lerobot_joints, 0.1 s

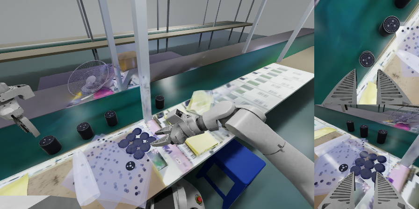R joints -65 -40 -24 -135 9 -59 49, 265 37 114, 22 71 -67, 95 -30 0, 58. L joints -70 74 161 -78 -47 57 -56, 265 608 171, 0 0 -100, -37 -93 0, 57. Base. Camera -113 25 627, 78 1 -62, 0 -100 -1
{"right_j1.pos": -64.9, "right_j2.pos": -39.8, "right_j3.pos": -23.9, "right_j4.pos": -134.9, "right_j5.pos": 8.9, "right_j6.pos": -59.5, "right_j7.pos": 49.1, "right_grip.pos": 48, "left_j1.pos": -70.2, "left_j2.pos": 74.0, "left_j3.pos": 160.6, "left_j4.pos": -78.0, "left_j5.pos": -46.8, "left_j6.pos": 56.5, "left_j7.pos": -55.8, "left_grip.pos": 48, "forward.pos": 0.0, "left.pos": 0.0, "turn_left.pos": 0.0}

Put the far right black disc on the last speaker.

{"done": true}
